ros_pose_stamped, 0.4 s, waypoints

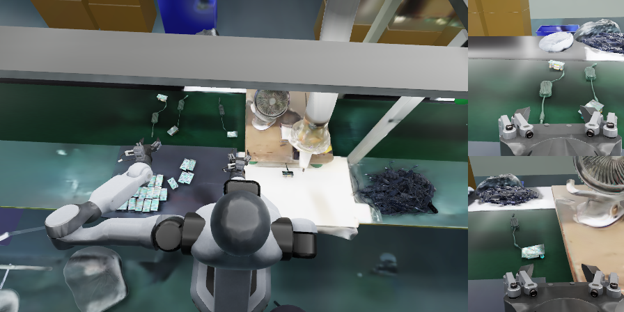R 504 -10 105, 90 -5 -43, -6 -100 1, 73. L 538 470 130, 89 13 -44, 14 -99 -1, 76. Camera -146 21 1279, 46 0 -89, 4 -100 2
right_pose: {position: {x: 0.5043, y: -0.0105, z: 0.1045}, orientation: {x: 0.844, y: -0.022, z: 0.535, w: 0.018}}
right_gripper: {position: 0.0733}
left_pose: {position: {x: 0.5379, y: 0.4703, z: 0.1297}, orientation: {x: -0.845, y: -0.056, z: -0.530, w: 0.039}}
left_gripper: {position: 0.0757}

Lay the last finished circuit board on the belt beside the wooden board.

right_pose: {position: {x: 0.4493, y: -0.1215, z: 0.1057}, orientation: {x: 0.837, y: -0.025, z: 0.546, w: 0.017}}
right_gripper: {position: 0.0739}
left_pose: {position: {x: 0.5373, y: 0.4702, z: 0.1297}, orientation: {x: -0.846, y: -0.057, z: -0.529, w: 0.035}}
left_gripper: {position: 0.0759}
